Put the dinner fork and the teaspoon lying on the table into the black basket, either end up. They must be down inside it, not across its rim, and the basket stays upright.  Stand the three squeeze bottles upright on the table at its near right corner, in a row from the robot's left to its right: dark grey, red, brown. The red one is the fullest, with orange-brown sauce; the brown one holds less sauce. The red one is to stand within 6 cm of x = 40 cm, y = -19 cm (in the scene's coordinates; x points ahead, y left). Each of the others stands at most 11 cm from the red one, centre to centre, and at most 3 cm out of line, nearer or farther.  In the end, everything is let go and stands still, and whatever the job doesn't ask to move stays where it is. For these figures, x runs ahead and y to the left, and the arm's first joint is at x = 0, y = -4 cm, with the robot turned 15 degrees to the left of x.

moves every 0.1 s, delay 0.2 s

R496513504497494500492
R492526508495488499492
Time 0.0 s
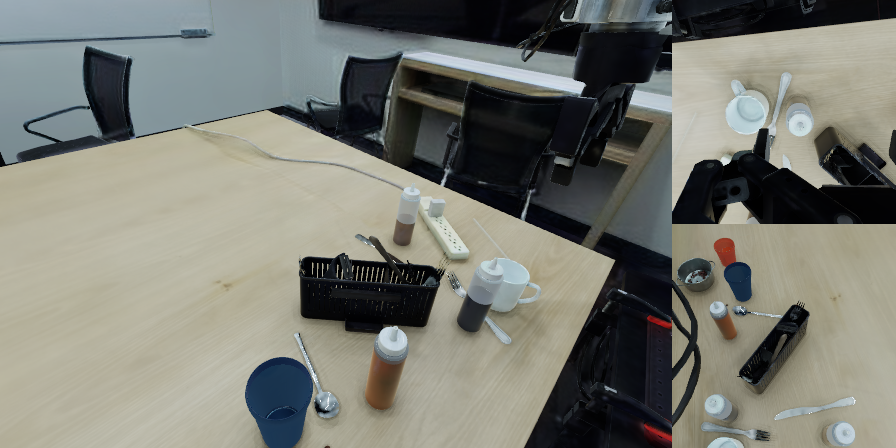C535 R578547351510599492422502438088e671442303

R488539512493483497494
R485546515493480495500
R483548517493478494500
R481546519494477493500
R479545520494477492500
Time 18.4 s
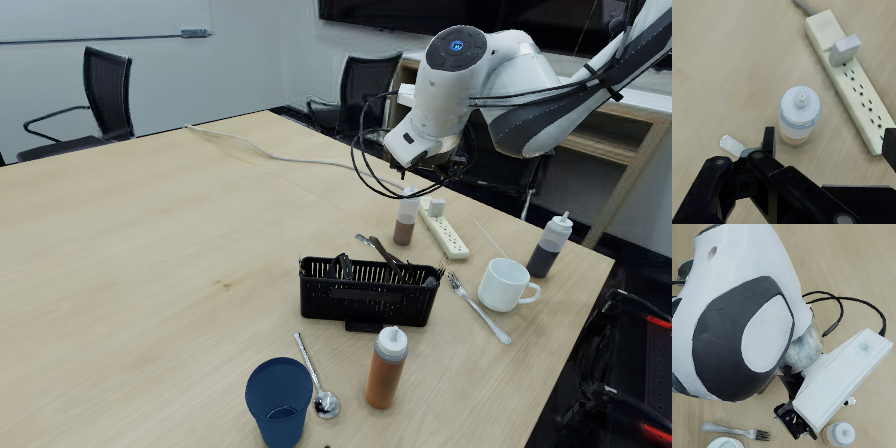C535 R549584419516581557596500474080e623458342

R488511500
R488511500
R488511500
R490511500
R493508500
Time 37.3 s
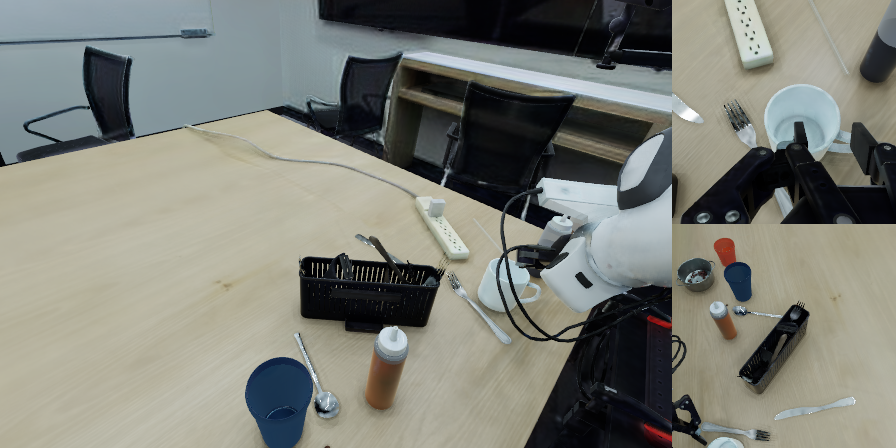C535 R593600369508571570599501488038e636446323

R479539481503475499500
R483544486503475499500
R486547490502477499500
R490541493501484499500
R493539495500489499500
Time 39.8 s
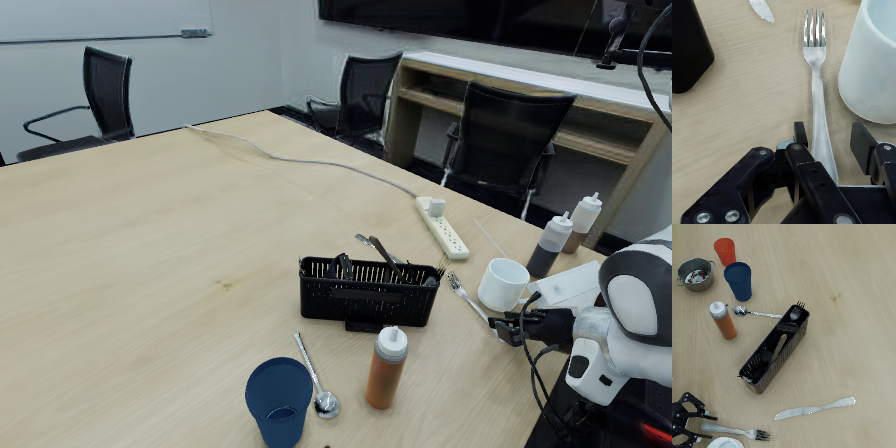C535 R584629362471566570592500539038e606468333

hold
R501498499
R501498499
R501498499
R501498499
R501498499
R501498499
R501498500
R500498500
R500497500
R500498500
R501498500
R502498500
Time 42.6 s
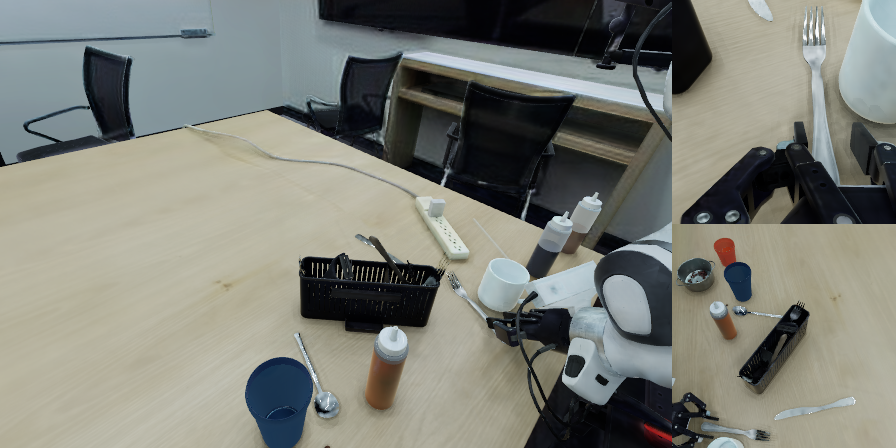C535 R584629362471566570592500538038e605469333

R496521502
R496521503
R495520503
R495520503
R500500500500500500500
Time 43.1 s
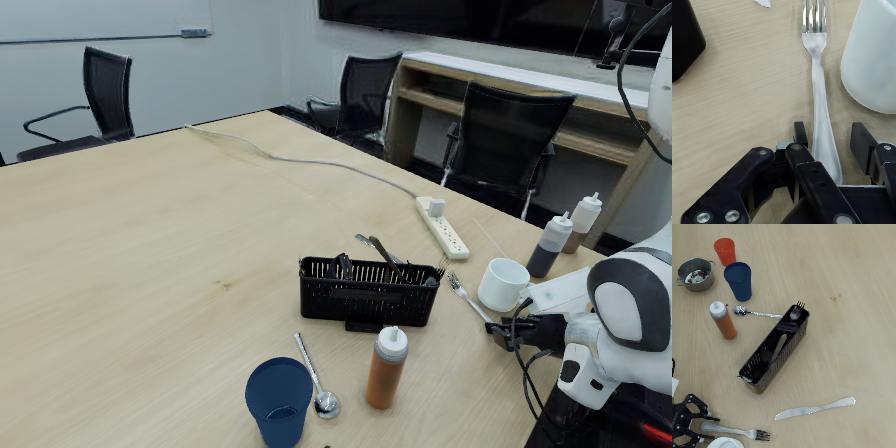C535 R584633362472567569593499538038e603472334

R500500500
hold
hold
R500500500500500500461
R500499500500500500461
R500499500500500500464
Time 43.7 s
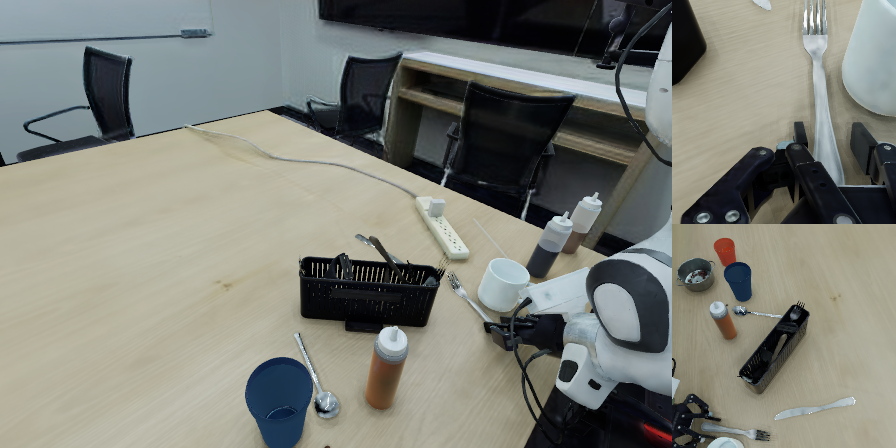C535 R584633362472566570593500538037e603472334

R500500500500500500473
R501500500500500500482
R500500500500500500483
R500500500500500500483
hold
R500486500
R500471500
R495459500498503499490
R491449500497505499490
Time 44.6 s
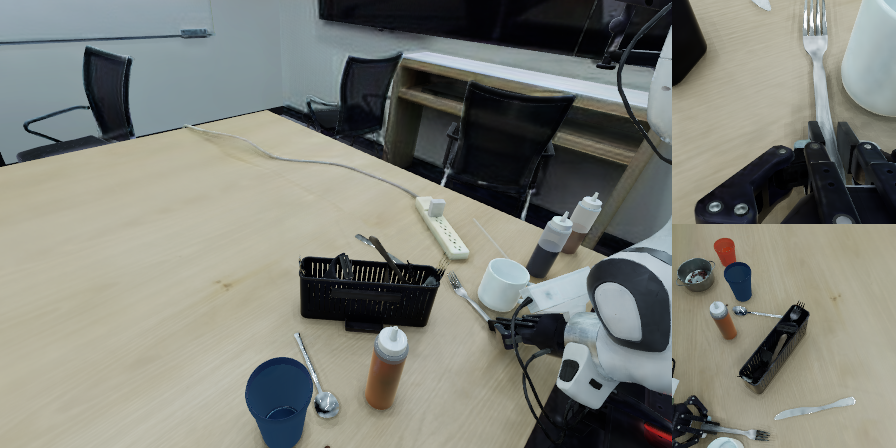C535 R584632362472566569593500538017e604470334

R486446500496506498490
R483445499495506498490
R482447499493506497490
R482448499492506497490
R482450500492506497490
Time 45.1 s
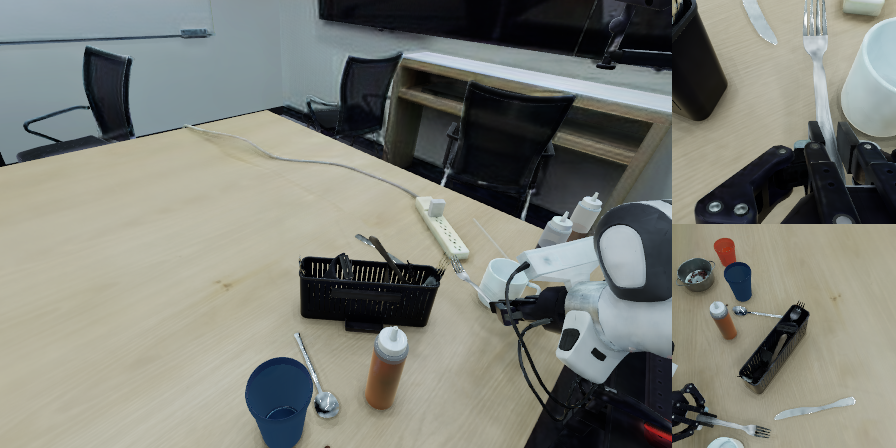C535 R580617362478571567595500531017e618457329

R482451500492505497490
R482452500492505497490
R482453500492505497490
R482454501491505497490
R481454501491504497490
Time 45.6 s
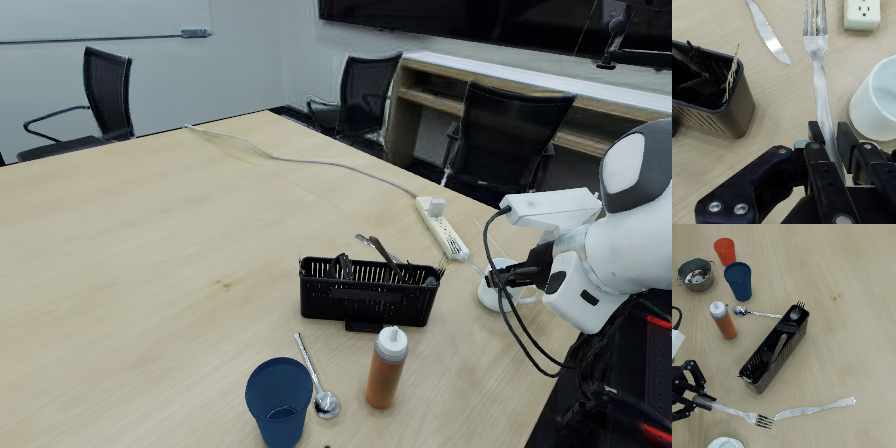C535 R572600360486579560597501522017e635447324

R481455502490504497490
R480456502490504497490
R479457502490504497490
R478458502490504497490
R478459501490504497490
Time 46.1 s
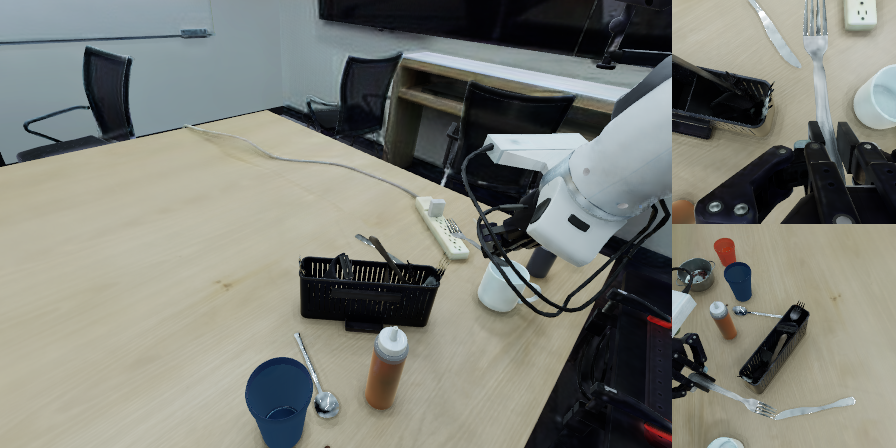C535 R565583360492587549599501515017e648443317

R478461501490504495490
R478462500489505495490
R477463499487505494490
R475465499486505494490
R473466499485505494490
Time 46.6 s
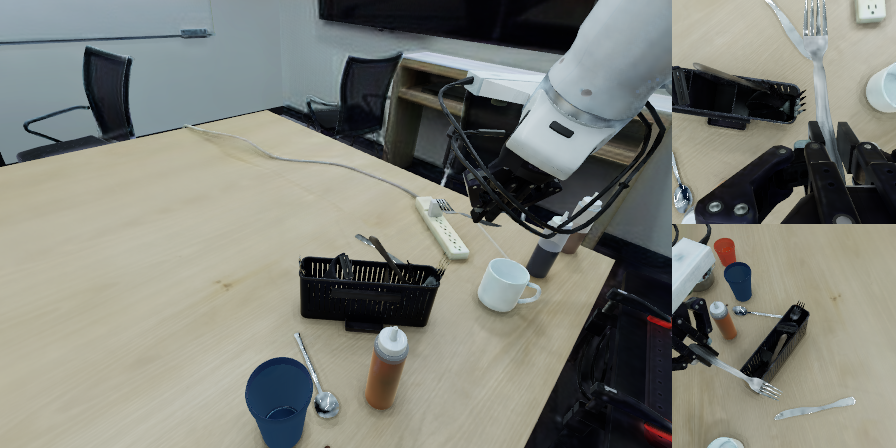C535 R556566360493593537600504508017e656442314

R469470498483504494490
R466474498481504494490
R459484498478504494490
R454493499475504494490
R451504499472502494490
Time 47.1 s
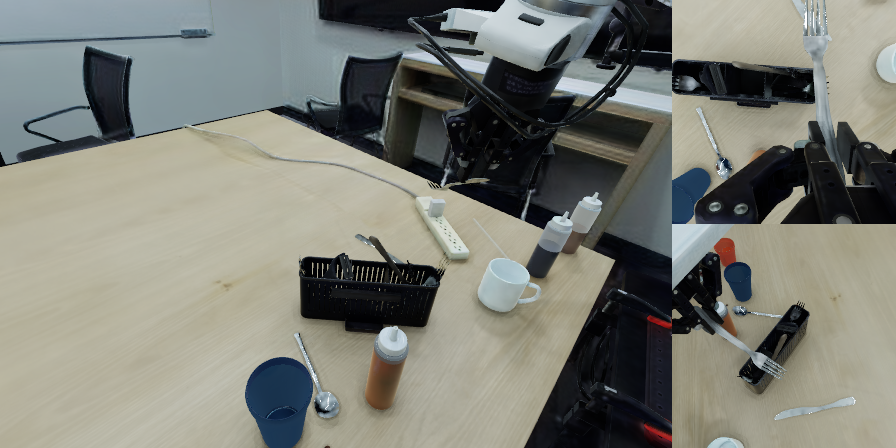C535 R546551360495598520600505500017e654442315

R451513500471501494490
R463516500478500494490
R466517500477499495490
R469515498476499495490
R475511496479499496490
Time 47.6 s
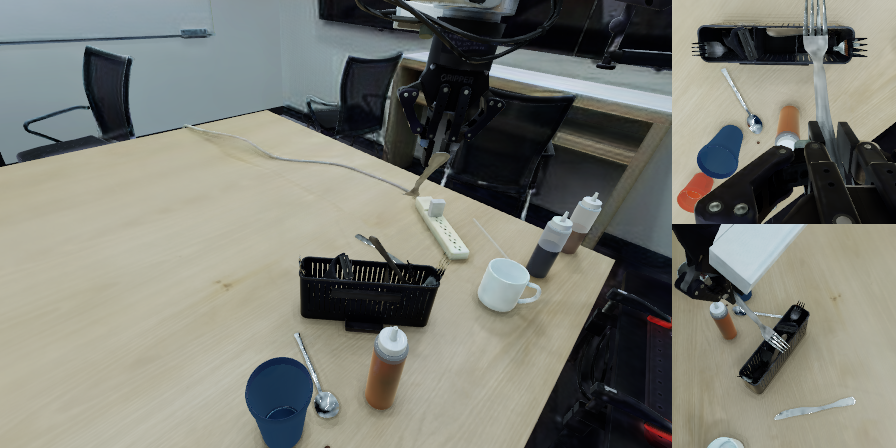C535 R532548361495600492600504494017e641445323

R477508498479499497490
R479506497479498497490
R481505495479498497490
R485506496484498497490
R483503495481498497490
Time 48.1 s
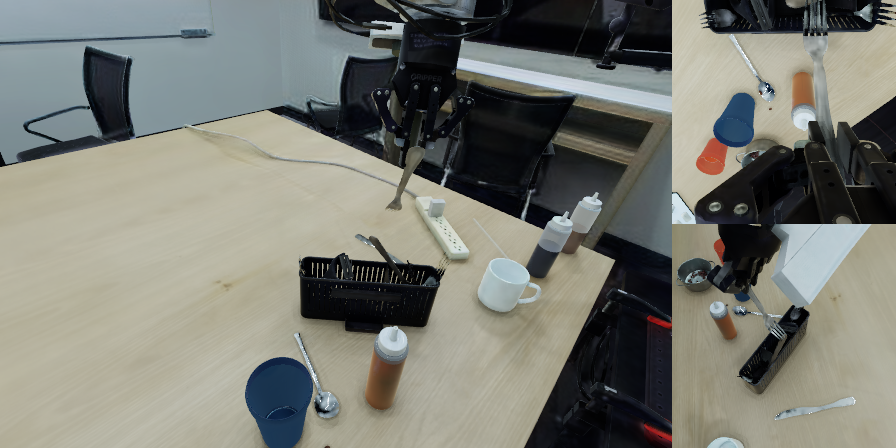C535 R525548361495595470600503492017e631449330

R481499493476498498490
R484499493479498498490
R487503497485497498490
R491507496491497498490
R493508492493497498490
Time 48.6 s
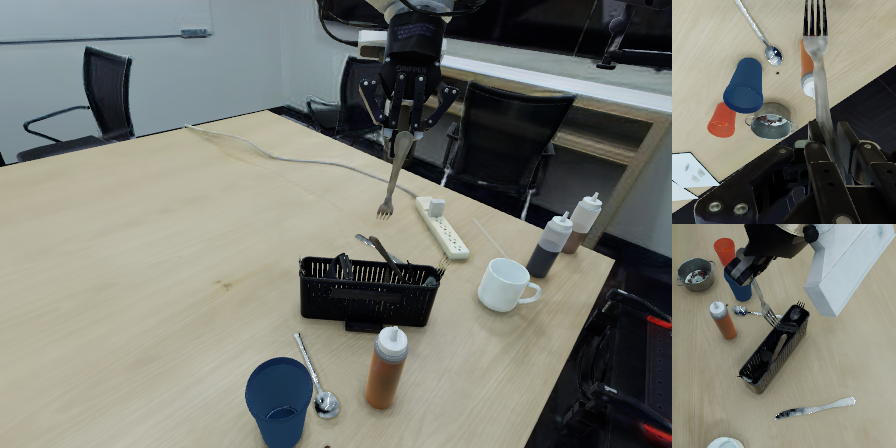C535 R521545361493588453599502490017e626454335

R495507490494497497490
R497507490494497497490
R497507494495497498490
R497507497497498499490
R499504500
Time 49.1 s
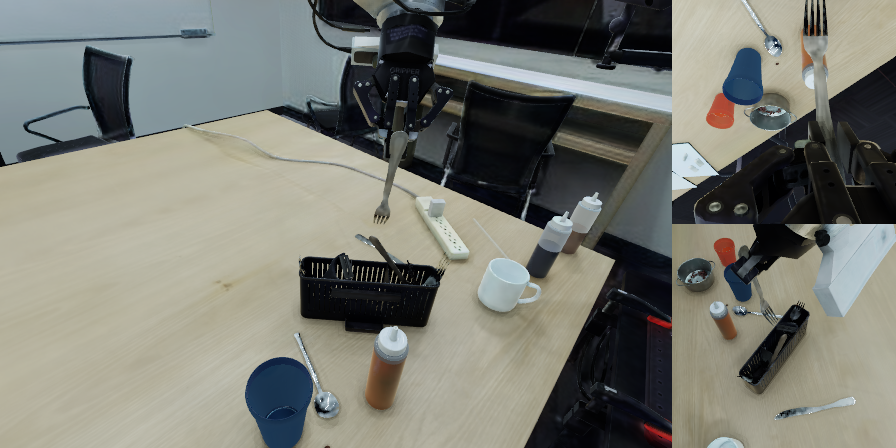C535 R520546360495586448600501492017e623456338

hold
R501498500
R501497500
R501498499
R502499499
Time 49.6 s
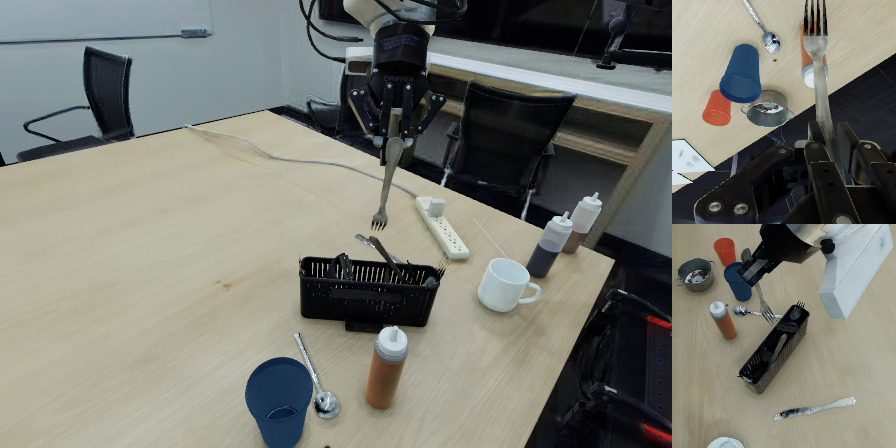C535 R519548360496584446600500493017e621458339

R502499499
R503499499
R503499499
R503499499
R503500499
R503500499
R503501499
R503501499
R502501500
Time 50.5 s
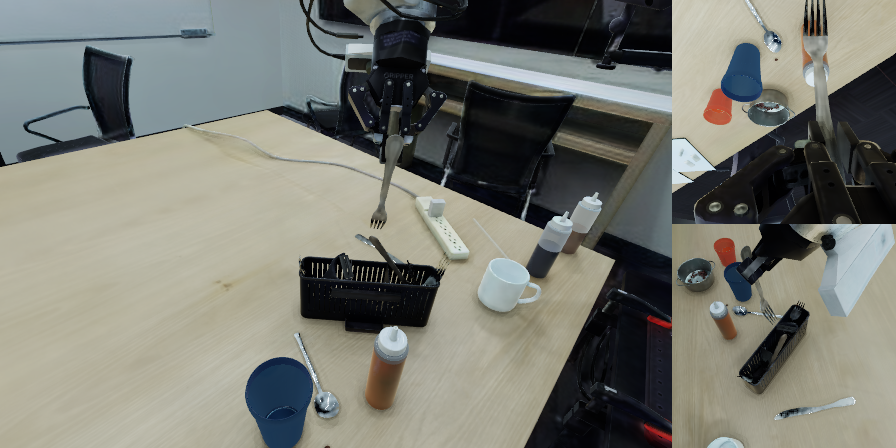C535 R519547360496584446600500493017e621458339

hold
hold
hold
hold
R498511502
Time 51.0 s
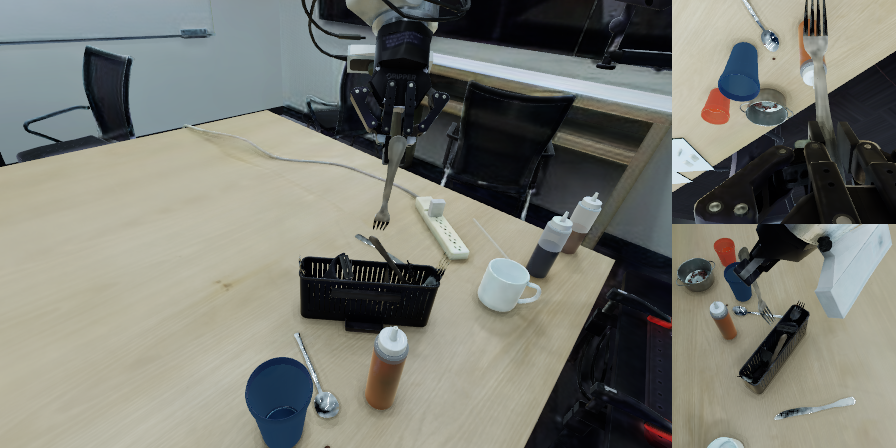C535 R520547360497584446600500493017e622457339

R498521502
R497530503
R496536503
R495538502
R494539502
R494538501
R493537501
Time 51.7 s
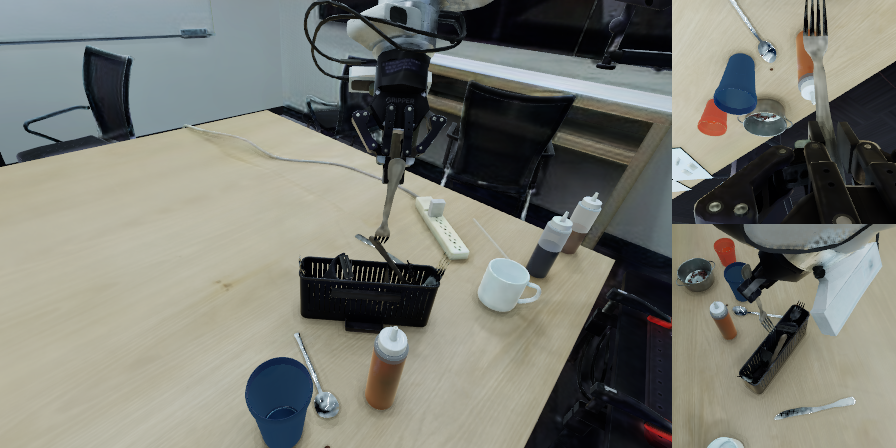C535 R521556360497585447600499492017e620459340

R493537500
R493537500
R492538502
R492539504
R492541505
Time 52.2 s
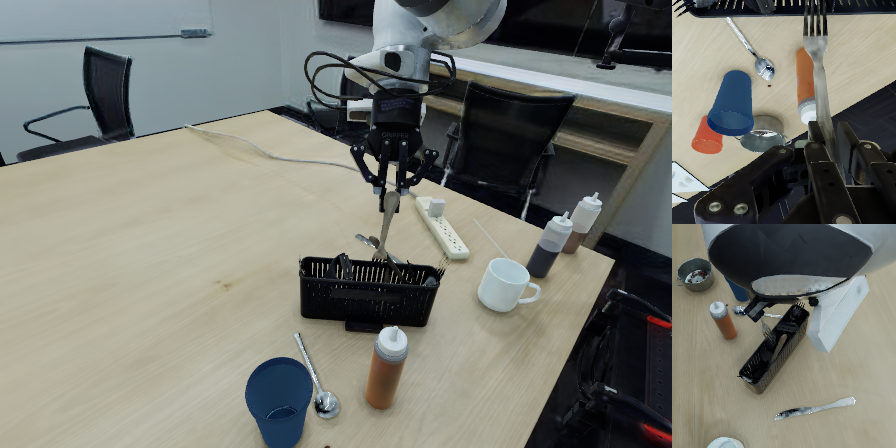C535 R521569360497585447600499493017e617462342

R492541506
R492540506
R491536505
R491530504
R490521503
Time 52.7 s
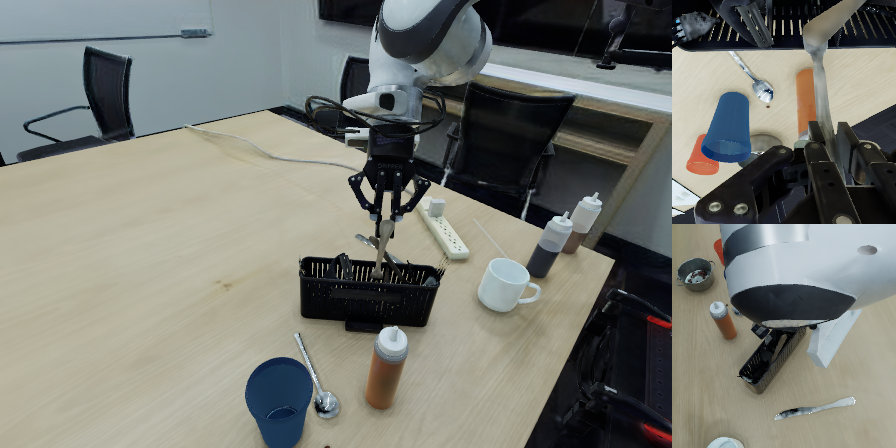C535 R521582362498585447600498493017e613466344

R489517503
R489514503
R489514503
R489515503
R489515503
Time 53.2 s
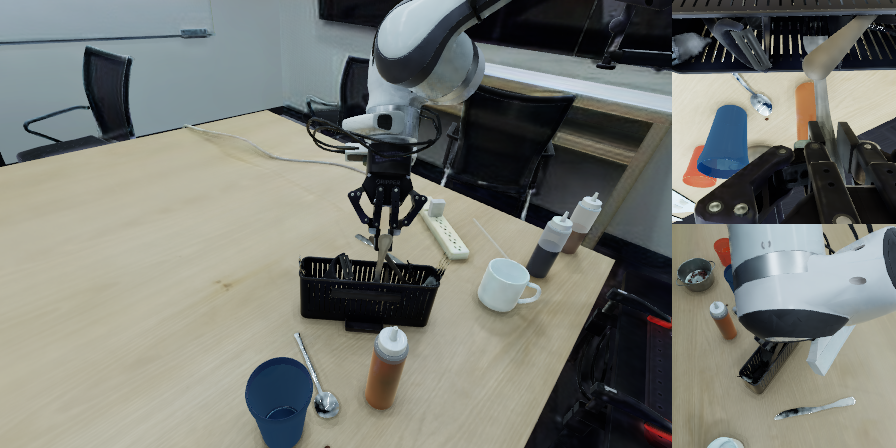C535 R522589363498585447600498493017e611469346

R488515503
R488515503
R488512503
R488509503
R487506503
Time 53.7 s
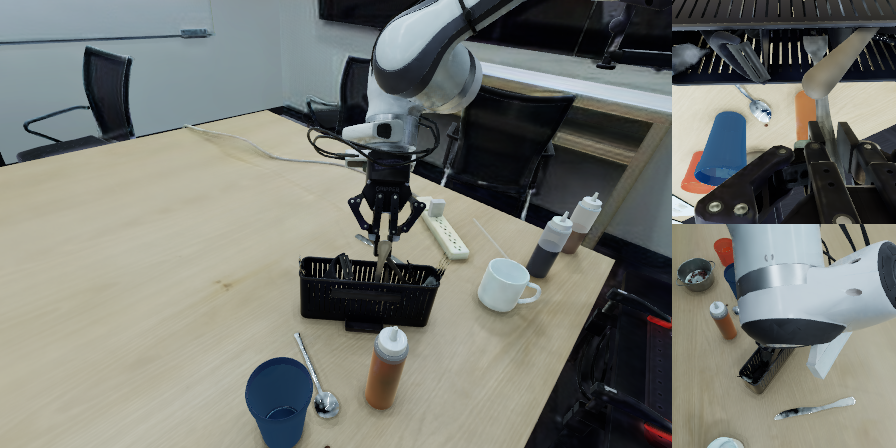C535 R522592363498585447600498493017e610471347

R487505502
R489505502
R493504501
R496503501
hold
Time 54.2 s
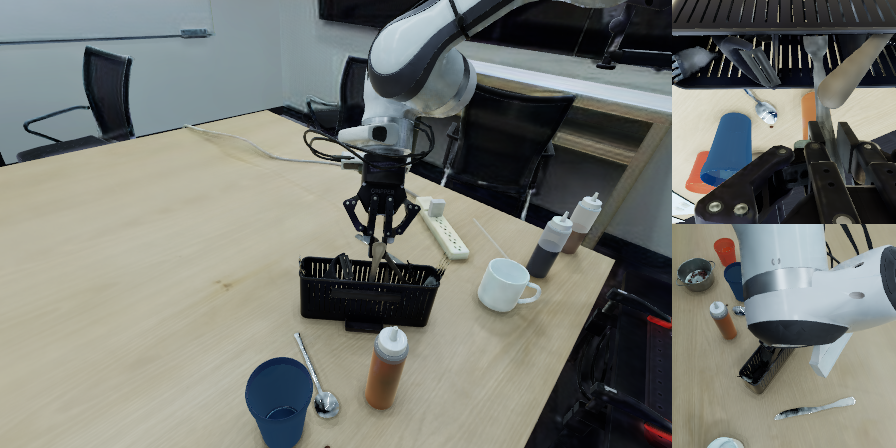C535 R520593364496585447600500493017e609472348

hold
R501498499
R502498499
R502498499
R503498499
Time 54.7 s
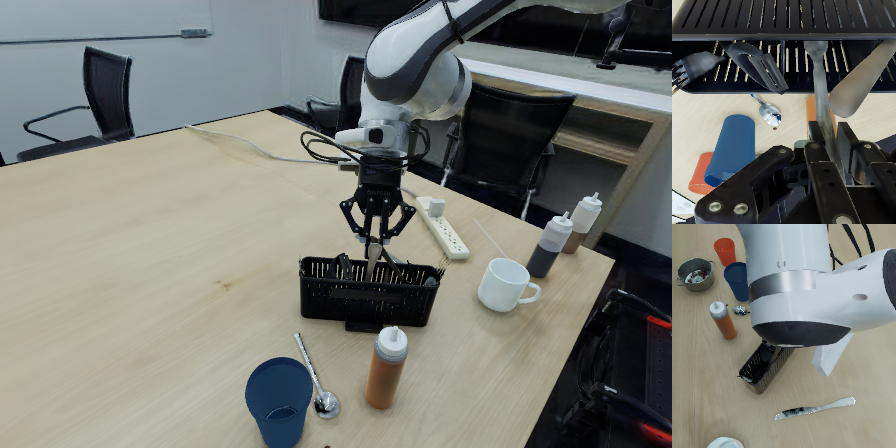C535 R518594364496585447600500493017e608474349

R503498499
R503498499
R503498499
R503498499
R503498499
R503498499
R503499499
R503499499
R503499498
R503500498
R502500499
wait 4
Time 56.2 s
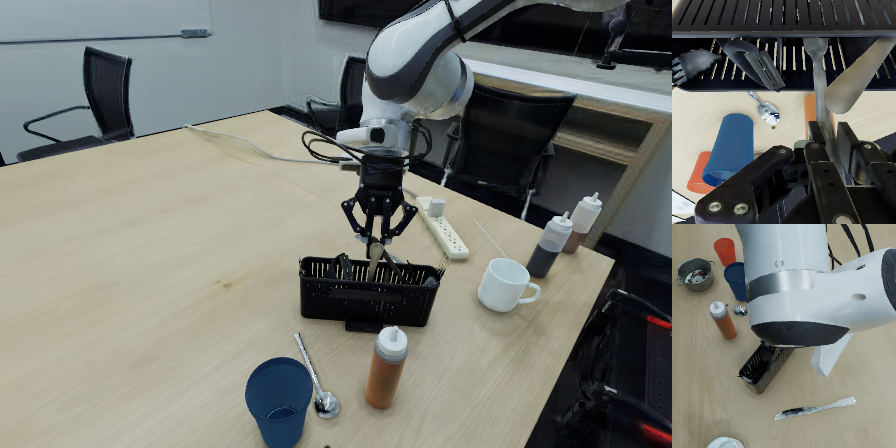C535 R519594364496584447600500493017e609473348

R500500500500500500517
R500500500500500500517
R500500500500500500517
R500500500500500500510
hold
hold
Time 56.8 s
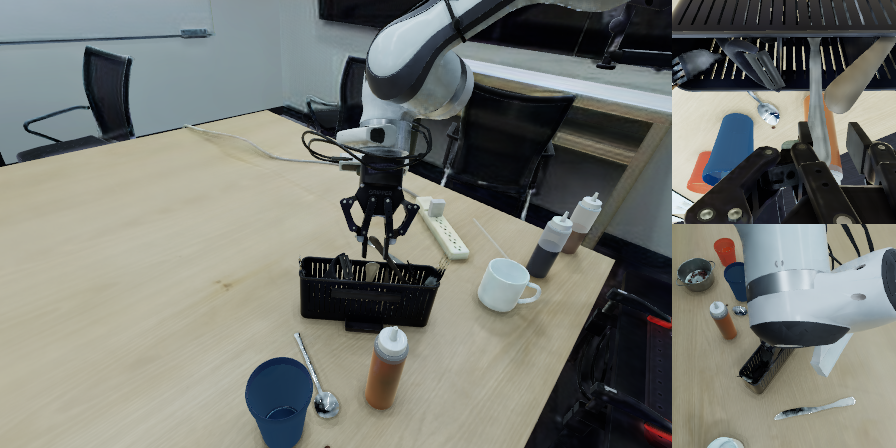C535 R519594364496584447600500493033e609473348

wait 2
R500487501
R500473502
R499464499505504499500
R498459497510507498500
R499468488516511497500
R500479481521513496500
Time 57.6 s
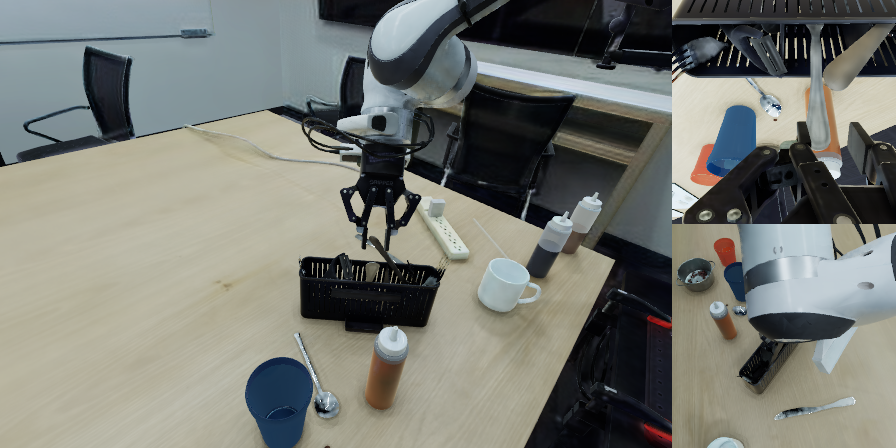C535 R519588364495585447600501492034e611470347

R501492474525514495500
R502499471526515494500
R503502470525516494540
R503502471524516494540
R503502472524517494540
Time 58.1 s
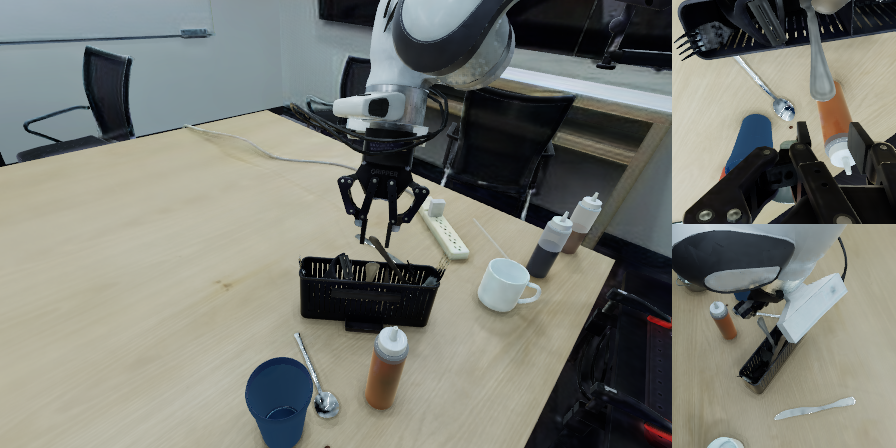C535 R517580355494594468597498477035e616460335

R503501472523517494534
R501502471523517494526
R500502470522517494517
R498505471522518493509
R497507471521518492500
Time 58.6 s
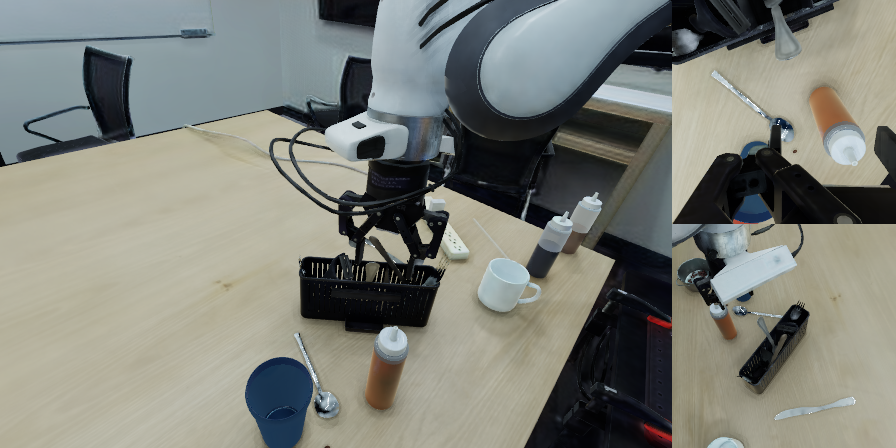C535 R519582341501600494591496458075e618456323

R497509474520517491500
R493510479518514492500
R488511485516512493500
R485509494512508496500
R484507497510507496500
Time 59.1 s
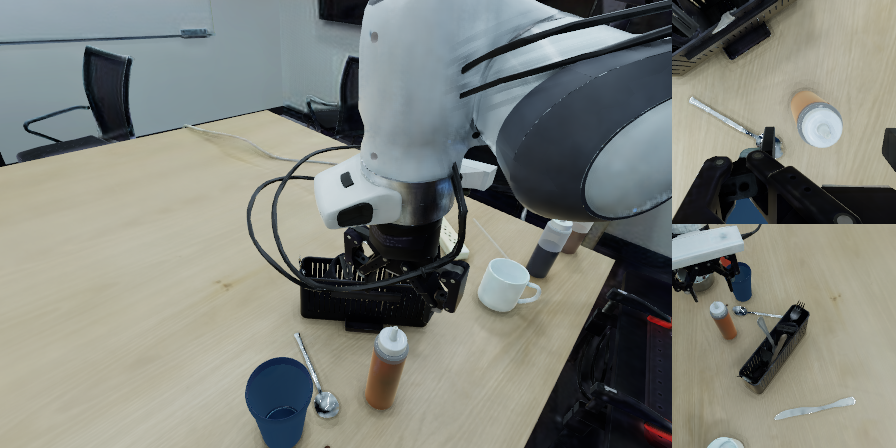C535 R522584327514598513580497441080e615457314

R484505499510506496500
R485504498510505497500
R484504496509505497500
R485504494509504497500
R485504495509504497500
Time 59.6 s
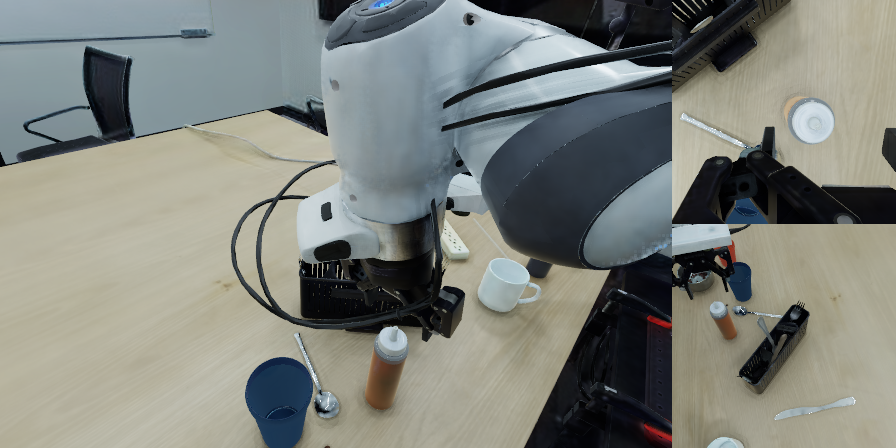C535 R522586324522596519575496434080e611460311

R485504495509504498500
R485504498508503499500
R485503501507502500500
R485502503506501500500
R486501505506500500500
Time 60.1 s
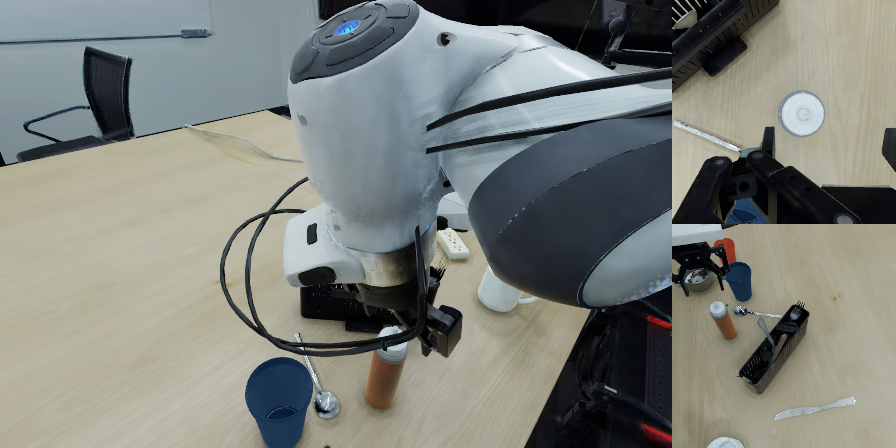C535 R522587320527594522572496431080e608463308

R486501505505500501500
R486502504505500501500
R488502502504500501500
R492502501
R496501501
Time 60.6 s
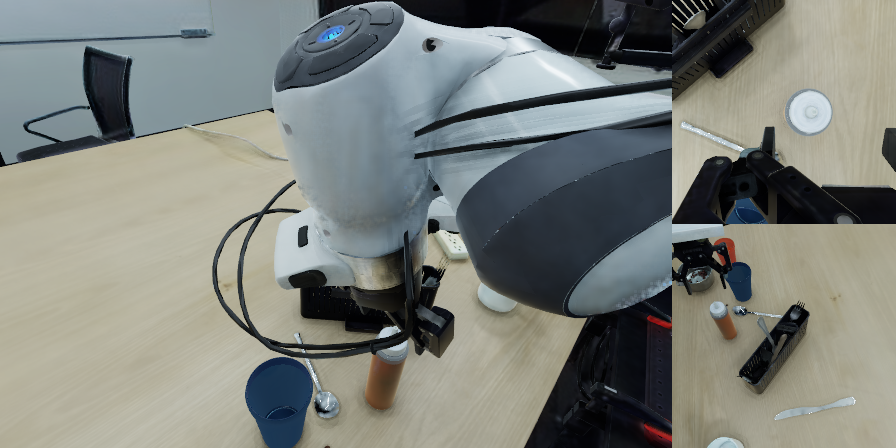C535 R520587321527593525572498430080e607464308

R499500501
hold
R501499501
R502499500
R502499499
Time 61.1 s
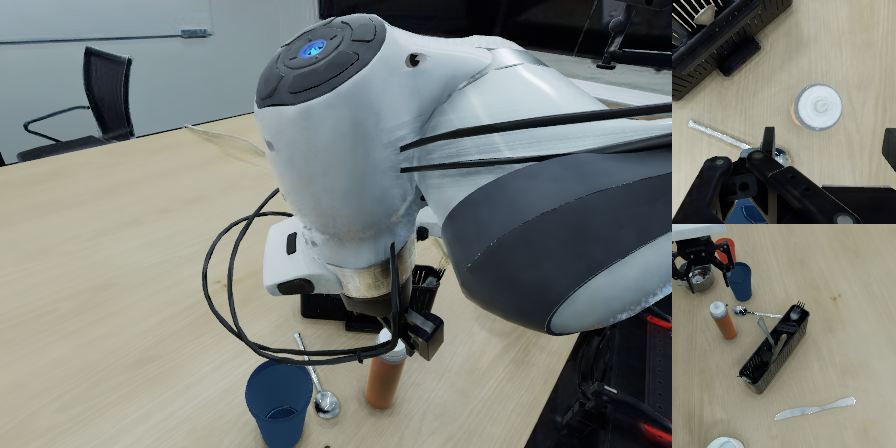C535 R518587321526593527572500430080e605466307

R502499499
R502499499
R502499499
R502499499
R502499499
R502499499
R502499499
R502499499
R502499499
R502499499
R502500499
R502500499
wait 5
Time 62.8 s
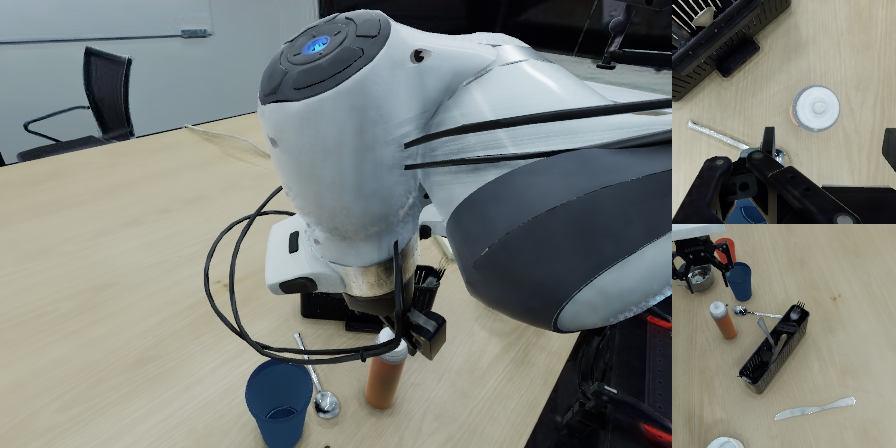C535 R519587321526593527572500430080e605466307

R503515504
R506529507
R508539509
R504536508
R501535507
R498530506
R497527506
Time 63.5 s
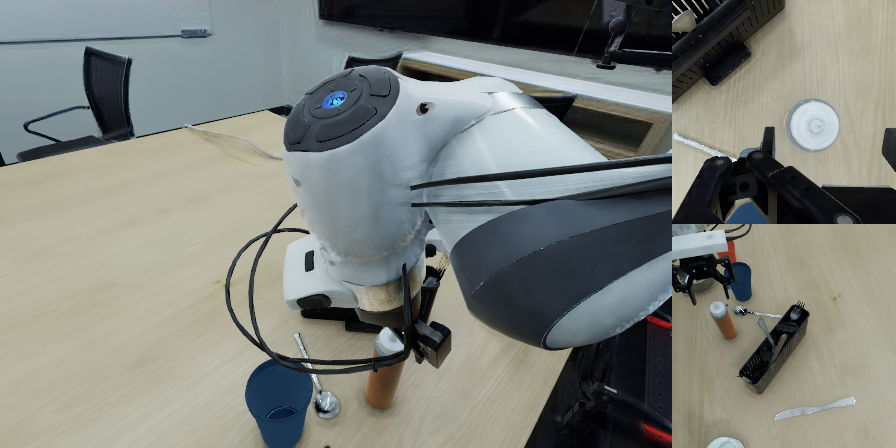C535 R523595323528592526571498430080e604467308

R496525506
R496522506
R495520505
R494518504
R494517504
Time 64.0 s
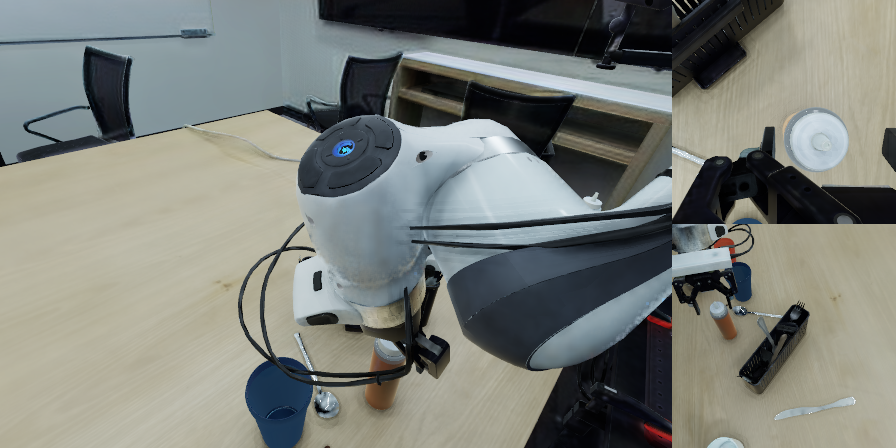C535 R525602324528592526571498430080e602469308

R494517504
R494517505
R494514504
R494511504
R493509503
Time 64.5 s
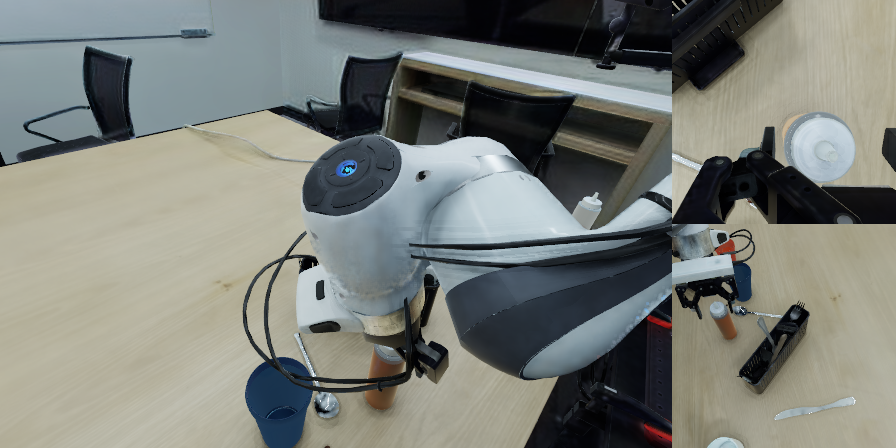C535 R525605325528592526572498430080e601470308

R493508503
R493508503
R493508503
R494507502
R495505501
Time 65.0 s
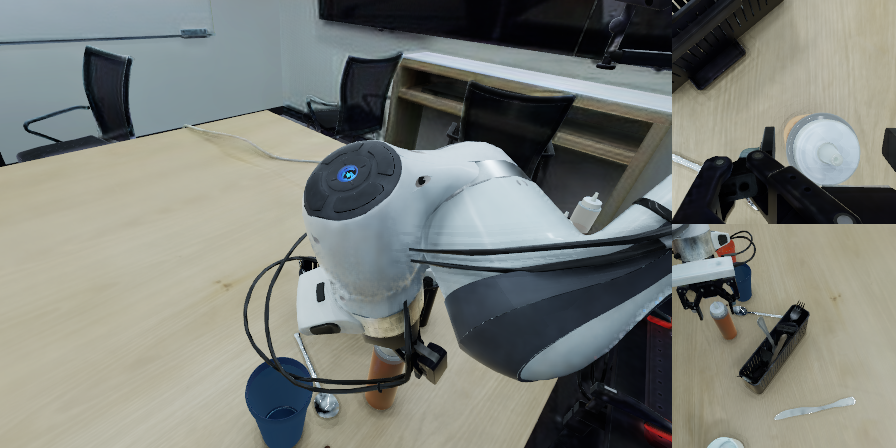C535 R525606326527593526572498430080e601470308

R496503500
R497500500
R497499500
R497498500
R498499500
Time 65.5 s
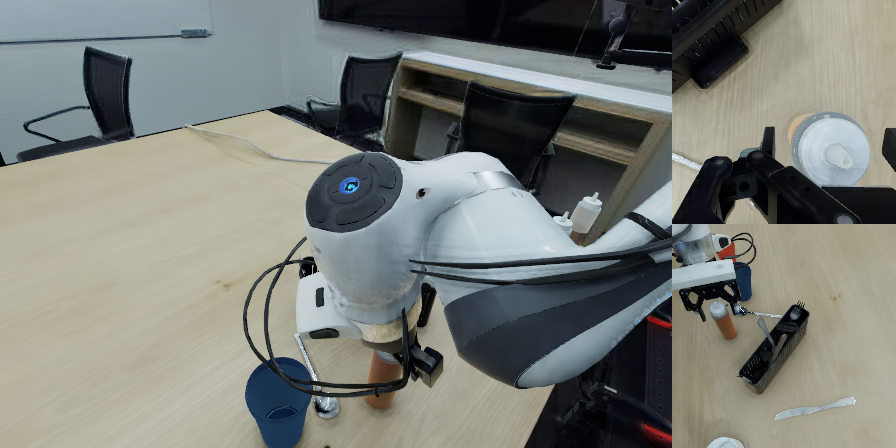C535 R524608326526593527572500430080e600471308

hold
hold
R501500501500500499460
R501499500500500499460
R501499500500500499460
